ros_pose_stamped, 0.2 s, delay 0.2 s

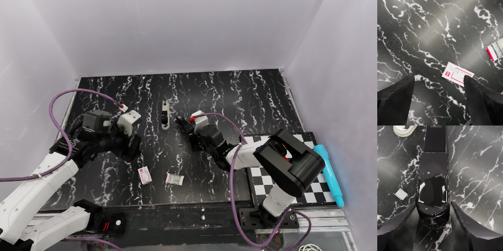R 322 -54 55, 76 47 -44, 52 -85 -1, 36. L 231 168 159, 50 -47 -73, -67 -74 3, 62. Camera -129 -37 835, 55 0 -84, -3 -100 -2
right_pose: {position: {x: 0.3225, y: -0.0535, z: 0.0549}, orientation: {x: -0.818, y: -0.227, z: -0.508, w: 0.145}}
right_gripper: {position: 0.0362}
left_pose: {position: {x: 0.2307, y: 0.1683, z: 0.1590}, orientation: {x: 0.870, y: -0.328, z: 0.340, w: 0.143}}
left_gripper: {position: 0.0619}

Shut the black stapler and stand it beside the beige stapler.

right_pose: {position: {x: 0.4030, y: -0.0409, z: 0.0615}, orientation: {x: -0.836, y: -0.032, z: -0.548, w: 0.018}}
right_gripper: {position: 0.0000}
left_pose: {position: {x: 0.2277, y: 0.1953, z: 0.1653}, orientation: {x: 0.896, y: -0.271, z: 0.335, w: 0.104}}
left_gripper: {position: 0.0622}
